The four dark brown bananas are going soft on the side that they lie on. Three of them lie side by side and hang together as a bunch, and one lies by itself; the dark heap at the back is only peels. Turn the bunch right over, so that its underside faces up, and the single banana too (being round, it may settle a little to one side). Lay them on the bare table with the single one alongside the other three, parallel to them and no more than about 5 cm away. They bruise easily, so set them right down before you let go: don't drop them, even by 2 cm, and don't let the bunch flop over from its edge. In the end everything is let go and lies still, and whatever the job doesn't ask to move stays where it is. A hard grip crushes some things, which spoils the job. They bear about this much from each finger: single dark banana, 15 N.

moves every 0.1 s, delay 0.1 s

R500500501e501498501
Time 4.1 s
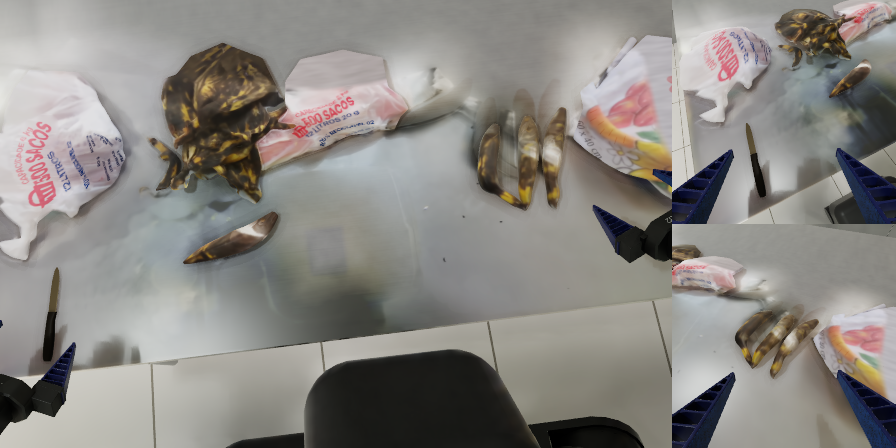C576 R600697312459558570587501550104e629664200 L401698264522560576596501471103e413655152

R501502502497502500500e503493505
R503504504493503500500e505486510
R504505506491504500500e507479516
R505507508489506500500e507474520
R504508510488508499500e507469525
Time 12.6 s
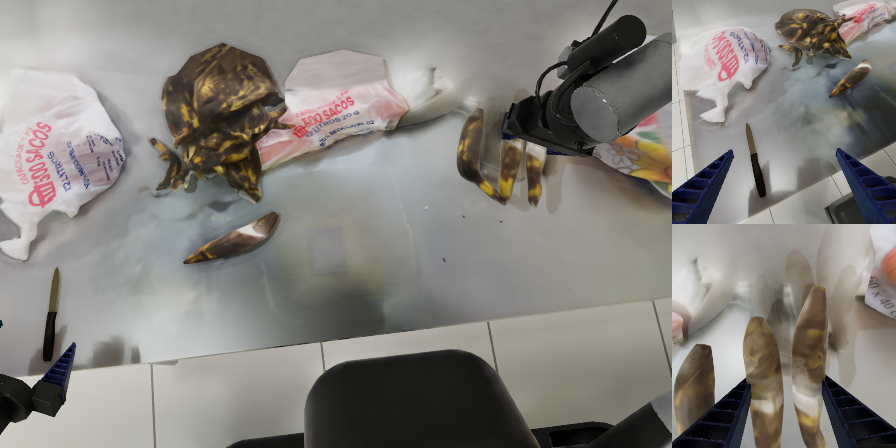C576 R570712335489597524595517473063e607624266 L401698264522560576596501471103e413655152

R487491499499502505490
R492493499499501503490
R492493499499501503490
R488493498499502504490
R486492498499502505490
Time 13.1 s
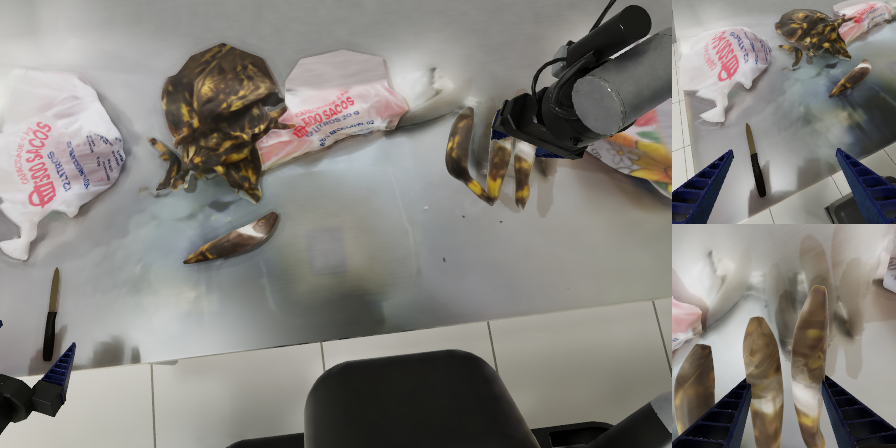C576 R566709333484596521593522470063e607624266 L401698264522560576596501471103e413655152

R486492497499502505490
R491494499499501503490
R491495498499501503490
R488494498499502504490
R486494497499502505490
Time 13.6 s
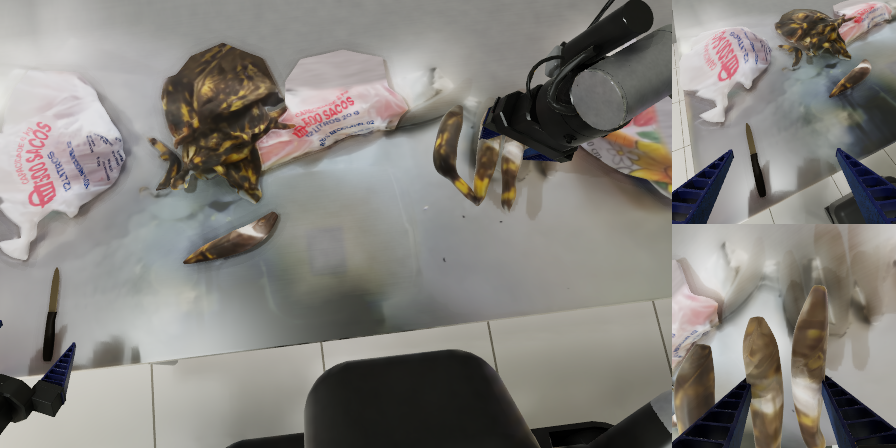C576 R560707331478596519590527466063e606623266 L401698264522560576596501471103e413655152

R487494497499502505490
R487494497498502506490
R486494497498502506490
R486494497498502505490
R487495497498502505490
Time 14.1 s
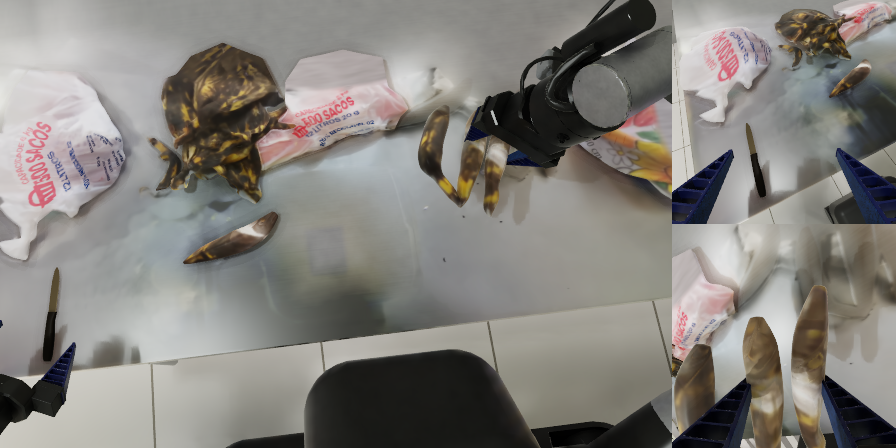C576 R553704329470594516586534462063e607623266 L401698264522560576596501471103e413655152

R487496497498502505490
R487496497498503505490
R486495497498503505490
R488496497499502505490
R488496497499501505490
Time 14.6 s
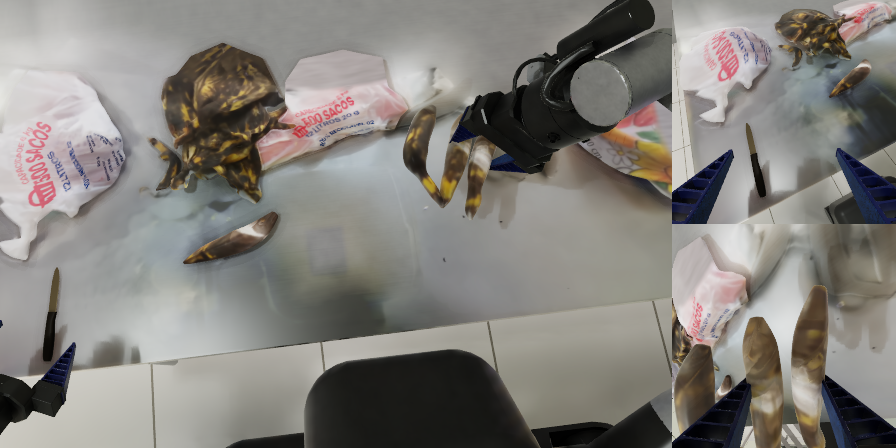C576 R547702327463592514581539457063e607624266 L401698264522560576596501471103e413655152

R487496496498502506490
R485496496498503506490
R489497497498502504490
R489496497498502505490
R487496497498502506490
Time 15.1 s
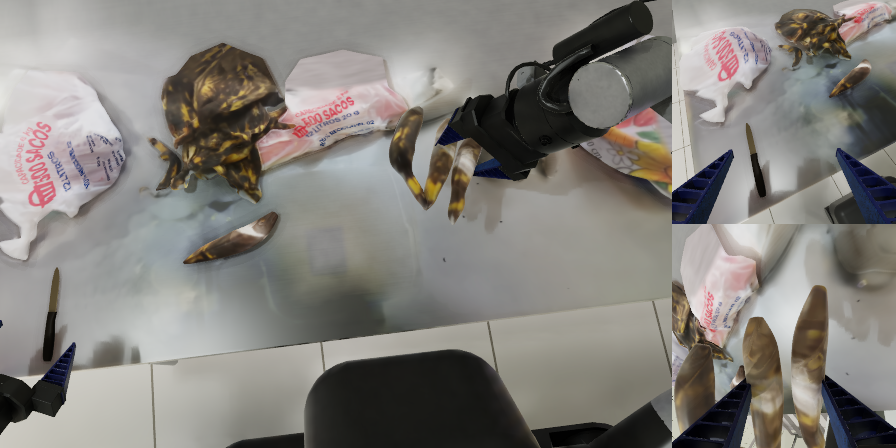C576 R540701325455589512576544452063e607624266 L401698264522560576596501471103e413655152

R486496496498503506490
R490497498499502504490
R490497498499502504490
R487497497498502506490
R485496495497502507490
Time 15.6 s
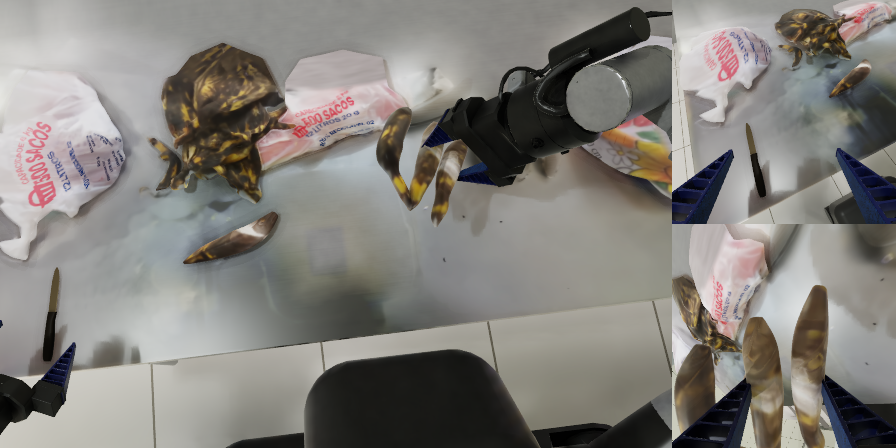C576 R535700323449585510570548448063e608625266 L401698264522560576596501471103e413655152

R492497498498502504490
R491497498499502504490
R488497497498503506490
R486497496497503507490
R486497497497503507490
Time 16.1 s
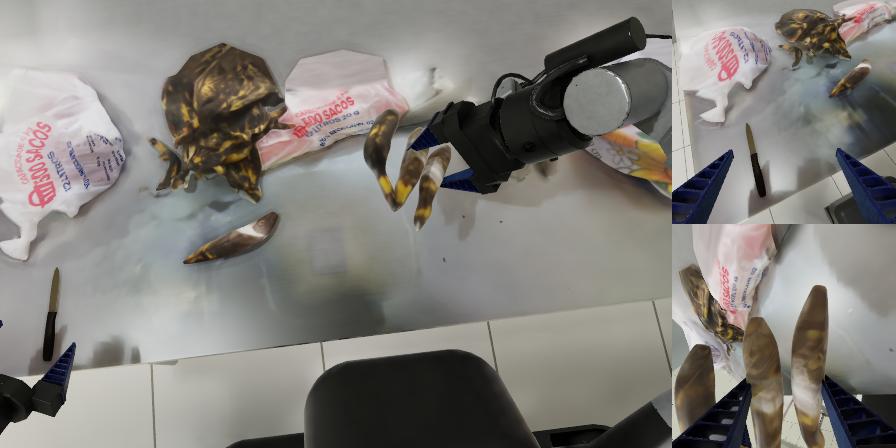C576 R528699321441580508562552442063e609627266 L401698264522560576596501471103e413655152

R486496496498503507490
R487497496498503506490
R487497496497503507490
R486497496497503508490
R488497497498503506490
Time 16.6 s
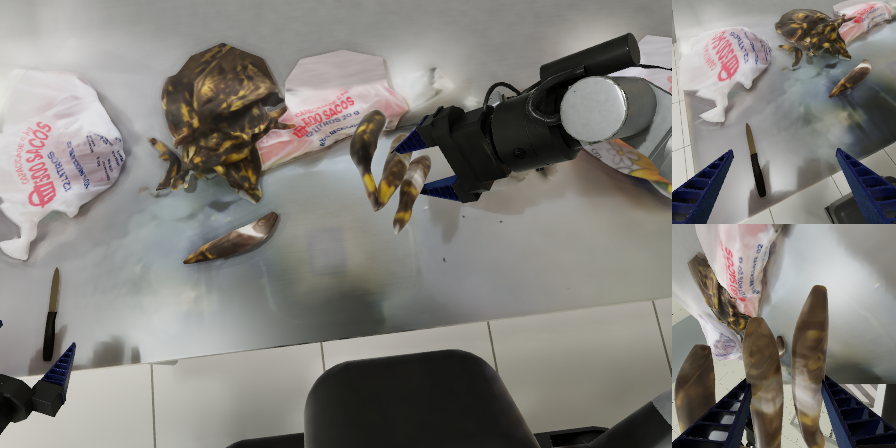C576 R522698319433574508554556437063e610628266 L401698264522560576596501471103e413655152

R488497497497503506490
R486496496497503508490
R489498497498502506490
R490498496497502506490
R487497497497503508490
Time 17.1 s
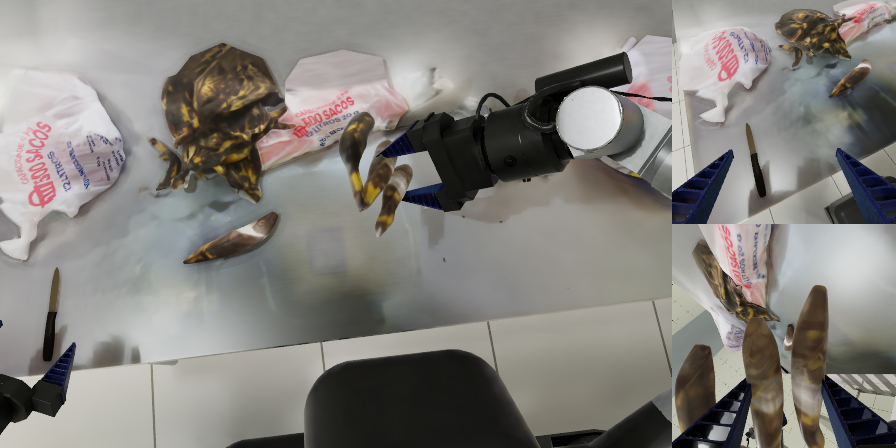C576 R516697317425566507544558431063e611631266 L401698264522560576596501471103e413655152

R490498497498503506490
R490498497498503506490
R489496497497503507490
R491498496497502506490e506514499
R491498497498502506490e506516499
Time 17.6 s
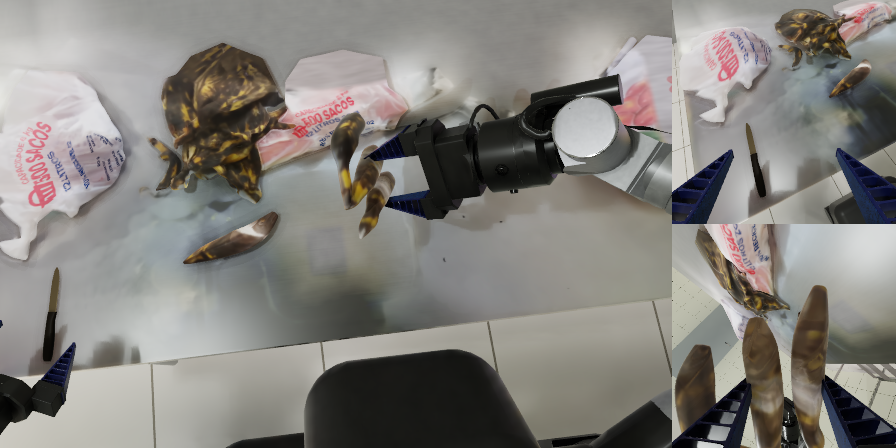C576 R511696315419558508534558426063e612634267 L401698264522560576596501471103e413655152

R491497498498503507490
R491497498497503506490
R494498499498502504490
R494499498499501504490e504512499
R494498498498502505490e505515498
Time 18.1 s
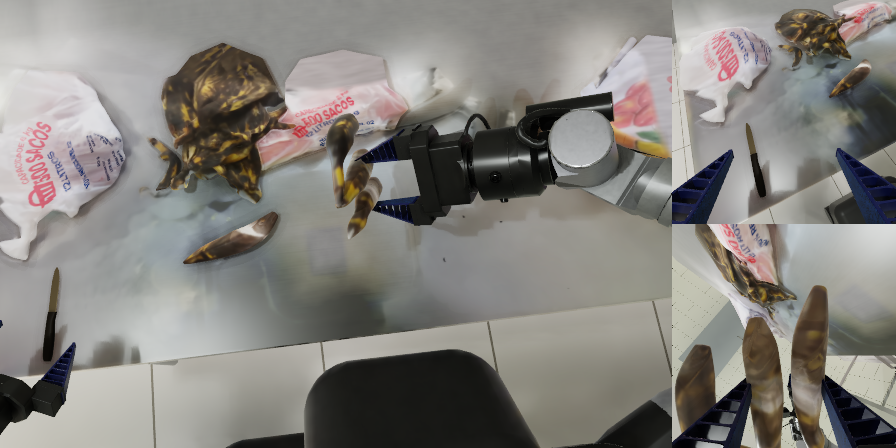C576 R507695314414550509526558423063e614640267 L401698264522560576596501471103e413655152

R493498498498502505490
R493498498498502504490
R495498498499501503490
R496498499499501503490
R495498499499501504490
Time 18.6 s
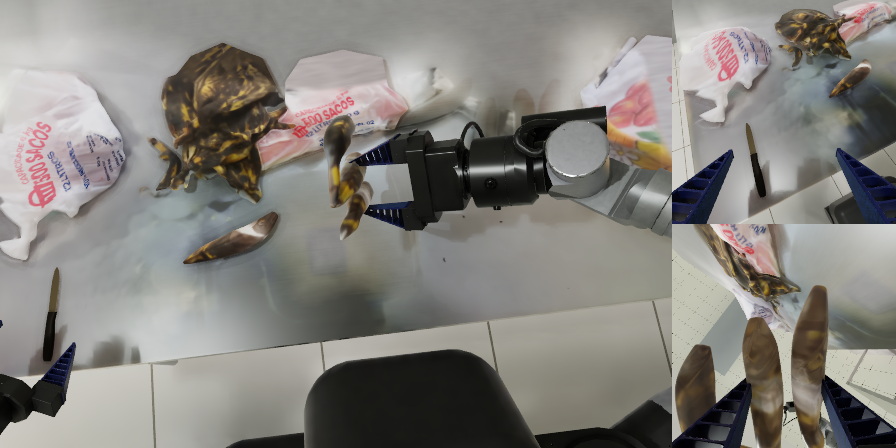C576 R504695313411545510519557420063e615644266 L401698264522560576596501471103e413655152

R494499498499501504490e503513498
R495499498498502504490e503513498
R495497498498502504490
R496498499
R496498499500500502490
